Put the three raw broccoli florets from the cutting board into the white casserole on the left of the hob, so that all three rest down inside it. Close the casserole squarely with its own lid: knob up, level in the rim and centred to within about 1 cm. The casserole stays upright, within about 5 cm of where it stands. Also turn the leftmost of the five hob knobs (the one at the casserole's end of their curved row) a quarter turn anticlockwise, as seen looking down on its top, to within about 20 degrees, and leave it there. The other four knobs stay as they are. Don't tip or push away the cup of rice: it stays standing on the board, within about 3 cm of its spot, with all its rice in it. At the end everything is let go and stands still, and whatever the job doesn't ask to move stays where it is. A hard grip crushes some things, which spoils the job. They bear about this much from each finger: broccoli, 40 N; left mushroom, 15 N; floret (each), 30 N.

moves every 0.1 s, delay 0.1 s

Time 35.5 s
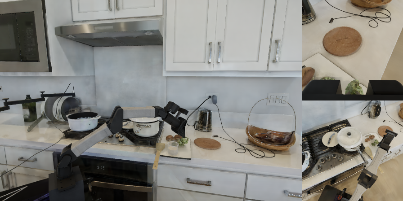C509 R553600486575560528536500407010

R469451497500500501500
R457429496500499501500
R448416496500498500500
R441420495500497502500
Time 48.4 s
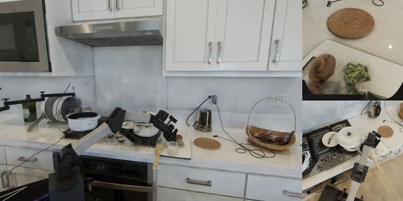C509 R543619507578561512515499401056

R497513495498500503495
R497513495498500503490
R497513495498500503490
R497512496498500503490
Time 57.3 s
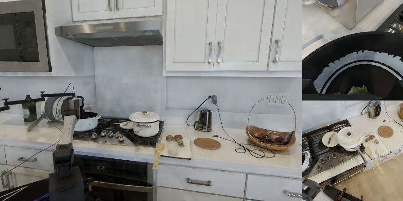C509 R345608573467575557587500550046

R501504500
hold
R501498500
R500497500
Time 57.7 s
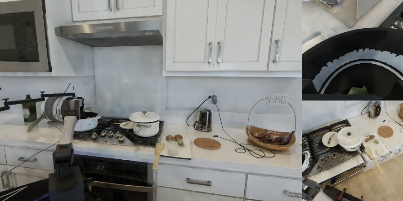C509 R345610573468576556587500550046

R501498500
hold
R501501499
R502501499
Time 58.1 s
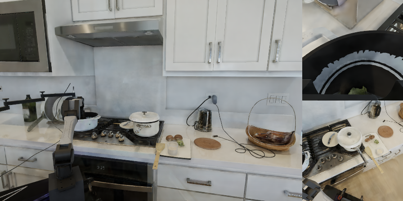C509 R345609573467575557587500550046

R502501499
R501501499
hold
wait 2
R500491498501500500500
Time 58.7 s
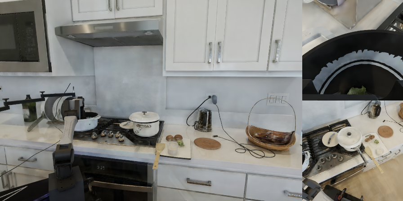C509 R345609573467576557587500550046

R501482498502500501500
R502462496505500503500
R504442494508500504500
R515425492509503505500
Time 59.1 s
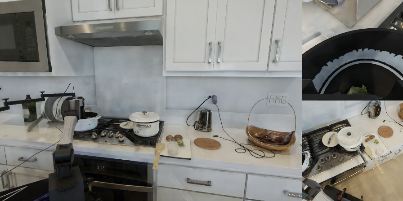C509 R345608572467576556587501550046

R526414491511505505500
R547420489508510504527
R564435486504514502527
R577454480499517500516
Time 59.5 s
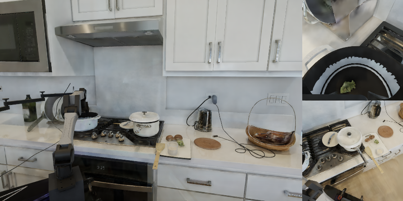C509 R357584572468568566590499544076

R581468474495519500500
R580475470493521499500
R578474469494521499500
R577476472497522500500
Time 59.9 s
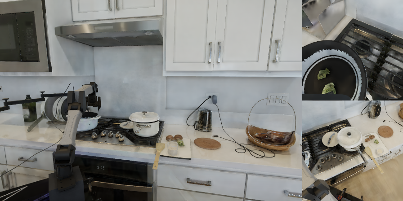C509 R384577567482571568597500525074

R580478474498523500500
R583482476499524500500
R584485479500524500500
R583487476501525500500
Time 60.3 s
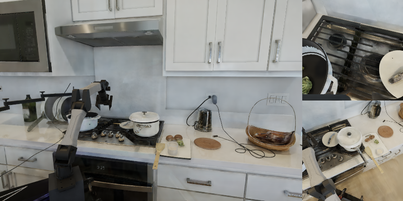C509 R412574562498573568600500502074

R581485474501525500500
R579484470502524499500
R578482467503524499500
R576481463503525498500
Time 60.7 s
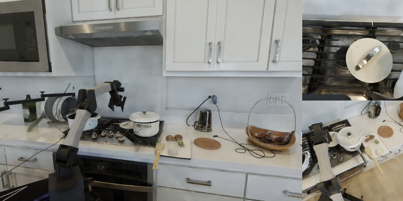C509 R440574555515574566597500477074

R575480459503525498500
R572479454503525498500
R569480451503524498500
R566479447503525498500
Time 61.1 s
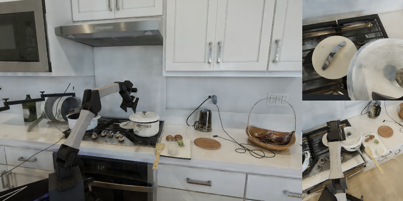C509 R467574542531574559589500454074

R564479444503525498500
R560481442503524498500
R558484440503523498500
R557490441502522498500
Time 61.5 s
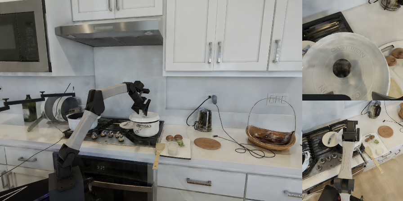C509 R490574525545574550574500433074

R556497442501521498500
R556506443501520499500
R556514445501518500500
R561525456502511499500
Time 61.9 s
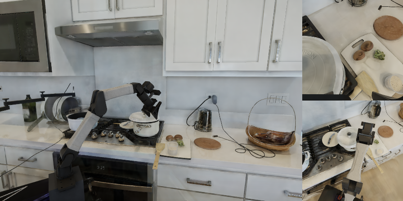C509 R508574504555574539559499419074

R564535466504503498500
R566538483508490493500
R565534496511479488500
R555521506511476484500
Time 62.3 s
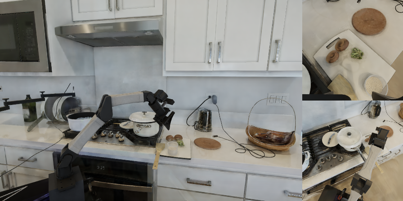C509 R528589491554574540557503418074

R544511511510476483500
R526497515508482486500
R516485516506488488500
R508480516505492490500
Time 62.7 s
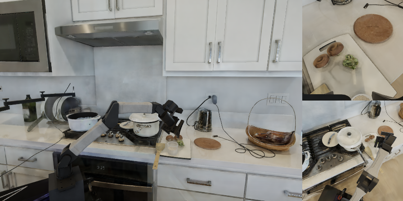C509 R538597490552567554569504428074

R506482513504495492500
R504489510503497494500
R503491508502498496500
R502493507501499497500
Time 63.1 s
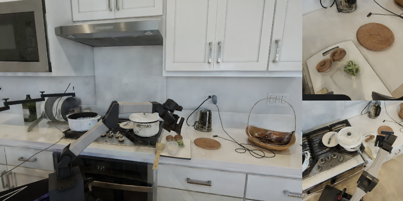C509 R540594492553562557572502431074

R499495506
R499495505
R500496502
R501497499
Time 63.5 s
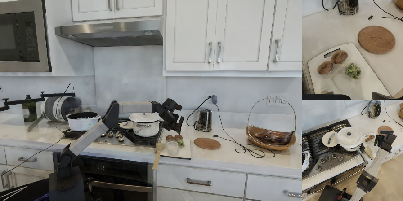C509 R539594494553562558573502432074

R502497497
R501497497
R501498497
R501499498
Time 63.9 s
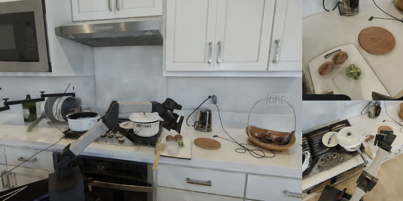C509 R539593494553561558573501432074

R500499498
hold
hold
hold
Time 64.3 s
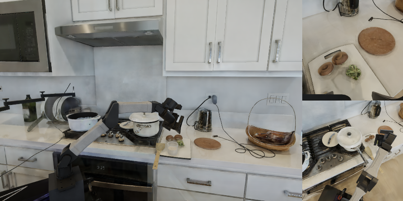C509 R539593494554561558573501432074

R506507504501500499500
R512512510502500498500
R524526521505501495500
R534541530508501493500
R534557536509501494500
R531563539509500495500
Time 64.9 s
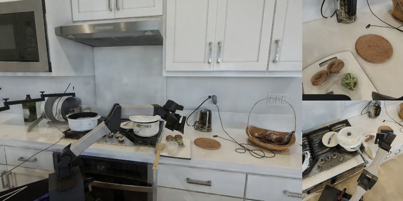C509 R548599499559553561572499431074

R523554533508500496500
R519540527507500495500
R514525518505501496500
R512515512504501496500
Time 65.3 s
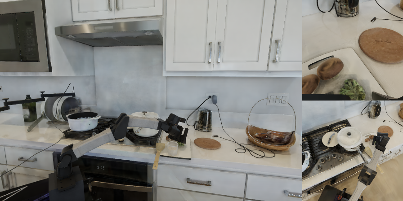C509 R553617507559549564573501432074

R508511508503501497500
R503514505
R501516505
R498520504
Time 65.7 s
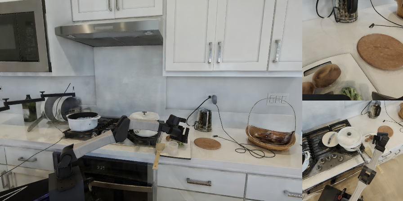C509 R556615509562544565572498431074

R497522503500500504495
R496523503499500505495
R496523502499500505490
R495523502499500505490
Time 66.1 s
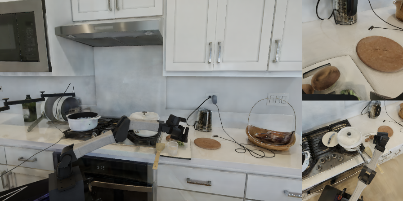C509 R557615509563543565572498431066

R494522501499500506495
R494518501499500505490
R495514501499500504490
R497508500499500502490
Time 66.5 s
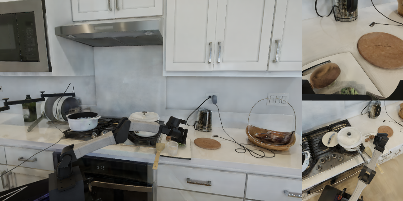C509 R556619509562545565572500431040

R498505499499500502490
R499504499499500501490
R499504499499500501490
R499503498500500501495
